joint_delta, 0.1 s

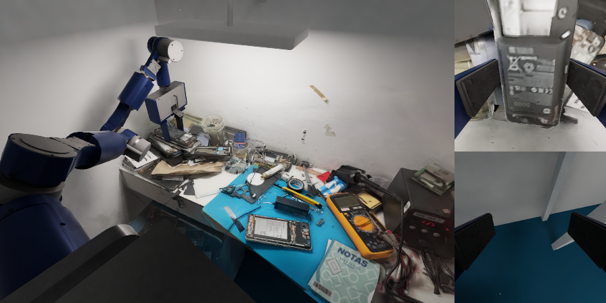R joints -103 78 102 -103 22 44 -13, 570 -401 -213, 75 -2 -66, 0 -100 3, 86. L joints -138 -50 95 -82 -38 127 78, 488 654 86, 3 3 -100, -97 -25 -4, 72. Torso joints 369. Base. Head 41 38. Camera 101 37 526, 59 53 -61, 66 -75 -1

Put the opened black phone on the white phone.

L533499475415510520459459 B500500500
